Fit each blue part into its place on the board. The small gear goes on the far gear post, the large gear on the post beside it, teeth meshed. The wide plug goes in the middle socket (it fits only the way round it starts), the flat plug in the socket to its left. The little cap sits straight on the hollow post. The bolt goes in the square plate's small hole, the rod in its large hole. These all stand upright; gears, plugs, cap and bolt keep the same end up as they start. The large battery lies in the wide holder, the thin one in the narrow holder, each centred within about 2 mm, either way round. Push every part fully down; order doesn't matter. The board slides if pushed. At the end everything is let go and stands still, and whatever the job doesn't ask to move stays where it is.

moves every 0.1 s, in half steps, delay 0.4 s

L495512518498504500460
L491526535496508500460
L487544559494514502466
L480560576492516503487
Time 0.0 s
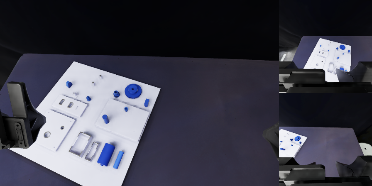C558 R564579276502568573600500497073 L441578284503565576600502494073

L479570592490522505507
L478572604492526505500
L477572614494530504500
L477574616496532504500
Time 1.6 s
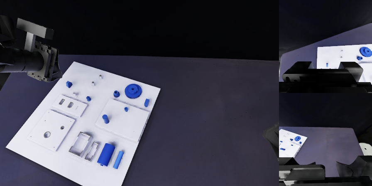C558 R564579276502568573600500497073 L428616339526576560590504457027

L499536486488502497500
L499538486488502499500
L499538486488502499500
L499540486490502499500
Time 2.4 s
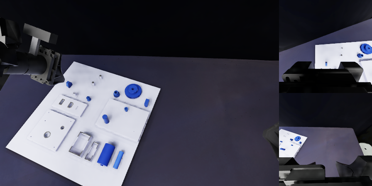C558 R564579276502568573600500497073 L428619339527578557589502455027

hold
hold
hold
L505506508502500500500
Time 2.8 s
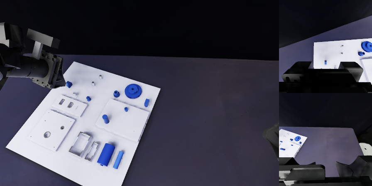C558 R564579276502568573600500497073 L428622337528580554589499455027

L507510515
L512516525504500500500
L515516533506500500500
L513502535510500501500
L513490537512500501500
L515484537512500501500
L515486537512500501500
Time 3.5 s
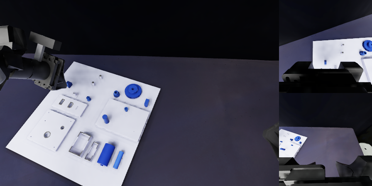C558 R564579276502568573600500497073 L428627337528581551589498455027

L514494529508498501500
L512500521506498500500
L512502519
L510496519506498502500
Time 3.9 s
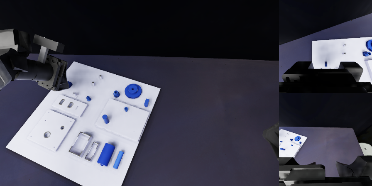C558 R564579276502568573600500497073 L428629339528581552589498454027

L510492519506498502500
L509492517
L509492517
L509490517506498502500
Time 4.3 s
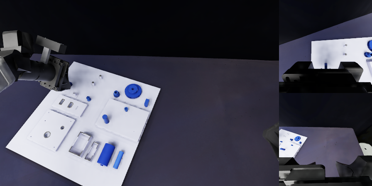C558 R564579276502568573600500497073 L429631340528581552589498454027

L509486517506498502500
L507486517506498502500
L503488514
L499494508
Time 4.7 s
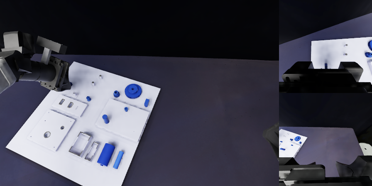C558 R564579276502568573600500497073 L429631340528581552589498454027

L496500502
L496502498
hold
hold
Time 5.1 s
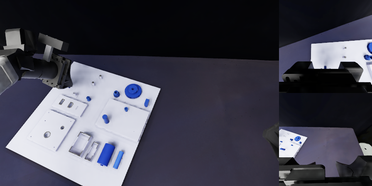C558 R564579276502568573600500497073 L430630342528580554589500454026

hold
hold
L498502498500500500482
L500502498500500500482
L500502498500500500494
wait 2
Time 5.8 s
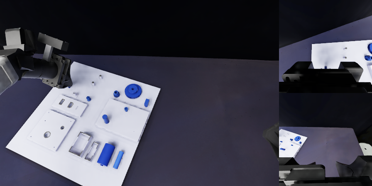C558 R564579276502568573600500497073 L430630342527579554589500455015

L502502496
L500474500504500500492
L500446502510500501492
L500406504518500501493
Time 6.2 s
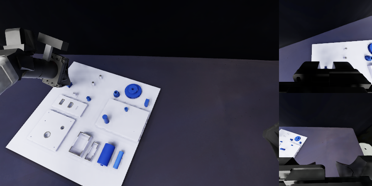C558 R564579276502568573600500497073 L430629342527579555589500455008

L500368506526500502493
L492358479518498499493
L488364449510494495493
L482432407483490489493
L476504376458486481493
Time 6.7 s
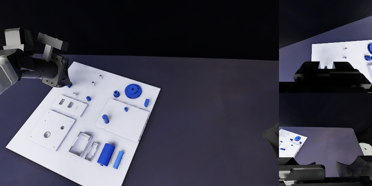C558 R564579276502568573600500497073 L430628342527579555589501455007

L483552391455490484493
L495572410459494485493
L507556441471498488493
L513542469481502492493
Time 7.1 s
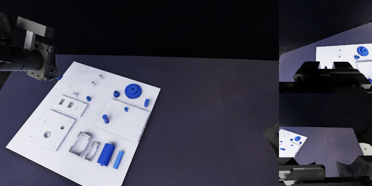C558 R564579276502568573600500497073 L428612337526576560591502458007

L513532483487502493493
L511528485487502493493
L511518485492502495493
L509508487494502495493
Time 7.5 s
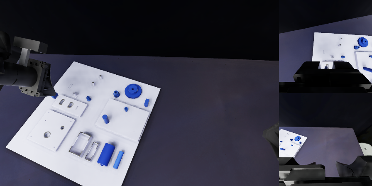C558 R564579276502568573600500497073 L425622325528584546592490463007

L509500491496502494493
L509500491496502496493
L509500491496502496493
L507500491496502496493
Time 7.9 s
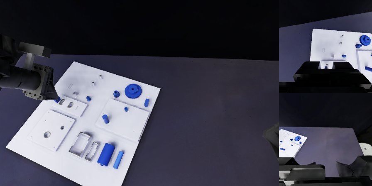C558 R564579276502568573600500497073 L425625324528586543592488464007

L507500491
L506500496
L504498500
hold
L500498504
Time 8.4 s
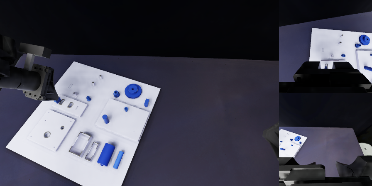C558 R564579276502568574600500497073 L425626323530586542592486463007

L500496504
L500496506
L500496504
L500496504
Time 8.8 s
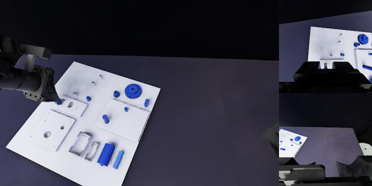C558 R564579276502568574600500497073 L426626322530586540592485463007

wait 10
L500502502
L504508502
L504510502
L504514498
L502518494
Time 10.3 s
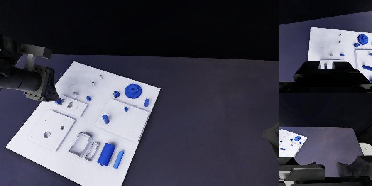C558 R564579276502568574600500497073 L426626323530586541592485463007

L499522492
L499524488
L501522488494498500493
L501522486494498500493
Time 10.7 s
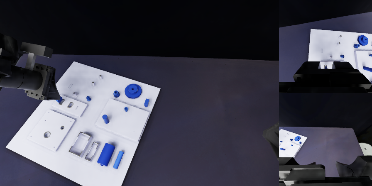C558 R564579276502568574600500497073 L427625325530585543592487462007

L501520486494498500493
L499520486494498500493
L499516486494498500493
L499512488494498500493
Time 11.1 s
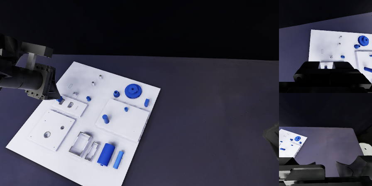C558 R564579276502568574600500497073 L427626325530585543592487462007

L497508492
L498506494
L498506494
L500506494
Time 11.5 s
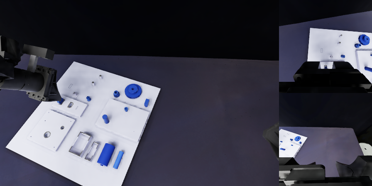C558 R564579276502568574600500497073 L427627324530585542592486462007

L498506494
L500506494
L500506494
L500506494
L500504494
L500506494
L500504494
L502504494
L502504494
L500504494
L500504494
L500504494
L500504496
L498506496
L496506498
L494506498
L492506499
L490508501
L490508501
L490508501
L492510503
L492510505
L495512506
L497512508
L497512508
L495512506
L495512506
L495512506
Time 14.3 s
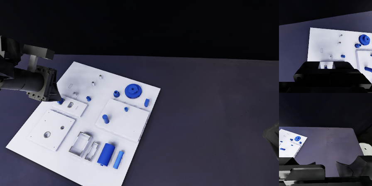C558 R564579276502568574600500497073 L427627324530586542592486463007

L495512506
L495512506
L495512506
L495512506
L493512509
L493512509
L491514509
L489514509
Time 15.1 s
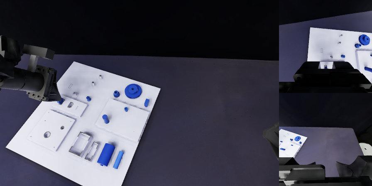C558 R564579276502568574600500497073 L427627324530586542592486463007

L487514511
L487514511
L485514511
L485514511
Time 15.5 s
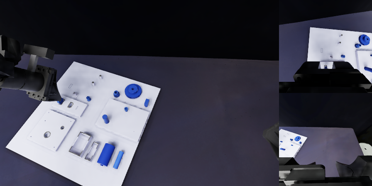C558 R564579276502568574600500497073 L427627324530586541592485463007

L485516513
L487516515
L489518517
L493518517
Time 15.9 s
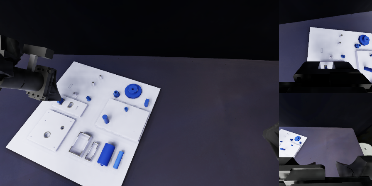C558 R564579276502568574600500497073 L427628324532586541591484463007

L493516515
L491514515
L491514513
L491514513
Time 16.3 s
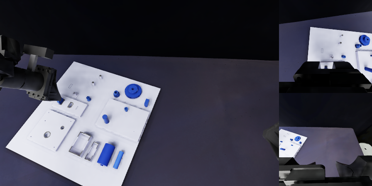C558 R564579276502568574600500497073 L426628325532586540591484463007

L491514513
L489514513
L489514513
L489514513
L495512508513502509493
L496510504523502514493
L494508502521500514493
L494504500521500516493
L498502496524498518493
L496508496522498518493
L496514498513500513493
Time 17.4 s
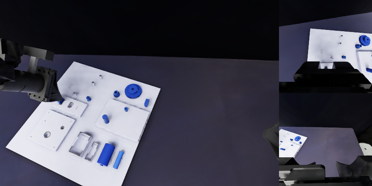C558 R564579276502568574600500497073 L427629325531583546591487462007

L496516498503500508493
L496520498500500506493
L496526498500500506493
L500500500500500500493
